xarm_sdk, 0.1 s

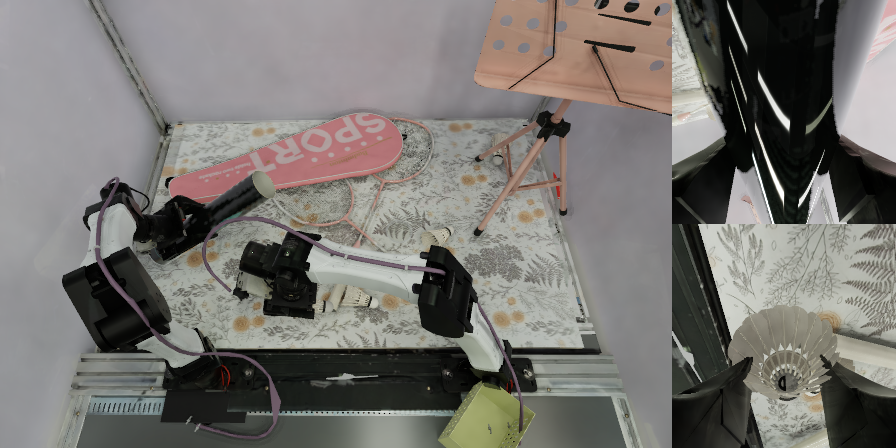R 125 89 100, 1 17 -99, 100 -3 1, 46. L 312 330 136, 42 -47 -77, 90 35 27, 66. Camera -175 -1 955, 51 3 -86, 1 -100 -3
right.set_servo_cartesian([125.3, 89.5, 100.2, 179.6, -9.6, 88.2])
right.set_gripper_position(454)
left.set_servo_cartesian([311.8, 329.9, 135.8, 160.8, 34.9, 100.3])
left.set_gripper_position(644)

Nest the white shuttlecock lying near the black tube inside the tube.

right.set_servo_cartesian([164.8, 97.2, 129.4, 176.9, -23.3, 77.4])
right.set_gripper_position(276)
left.set_servo_cartesian([311.8, 330.0, 135.8, 160.8, 34.9, 100.3])
left.set_gripper_position(245)
